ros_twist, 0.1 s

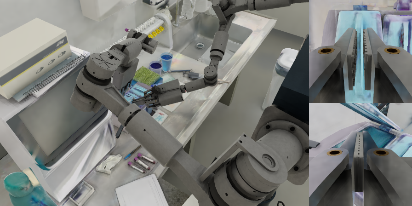R 516 80 149, 72 61 -31, 65 -76 0, 0. L 571 108 184, 26 0 -97, 1 -100 0, 6. Camera 15 649 961, 39 -55 -73, -82 -58 0

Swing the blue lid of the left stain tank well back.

right_twist: {linear: {x: 0.041, y: 0.041, z: -0.001}, angular: {x: 0.00, y: 0.00, z: 0.00}}
right_gripper: {position: 0.000}
left_twist: {linear: {x: 0.000, y: 0.000, z: 0.000}, angular: {x: 0.00, y: 0.00, z: 0.00}}
left_gripper: {position: 0.002}
